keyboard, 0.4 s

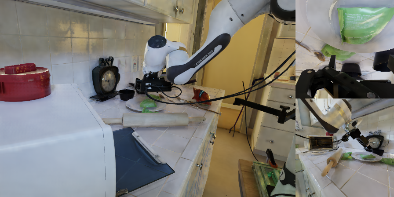R 19 268 955, -5 76 65, -99 6 -14, 86. Camera 352, 2 30 95, 100 -6 0

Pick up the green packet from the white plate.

> a1
